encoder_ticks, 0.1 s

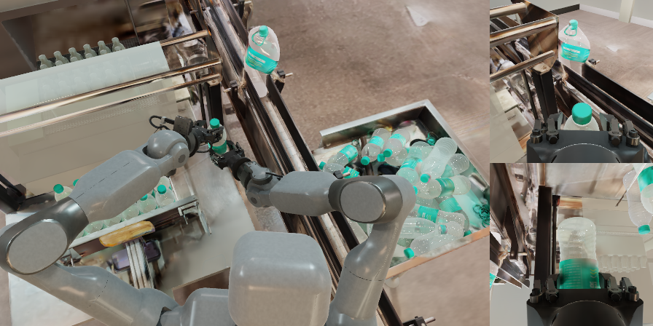R joints 78 84 -112 109 -29 -19 -20, 587 138 260, 75 51 -41, -56 83 0, 58. L joints 76 55 -58 -109 -148 21 -18, 582 144 375, 78 -26 -57, -31 -95 0, 59. Camera -127 5 1296, 53 3 -85, 6 -100 0
2938,2999,774,3293,1719,1829,1816,58,2917,2672,1391,806,364,2290,1845,59

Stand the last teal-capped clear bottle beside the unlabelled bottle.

2938,2999,774,3293,1719,1829,1816,17,2921,2674,1390,805,366,2280,1844,48
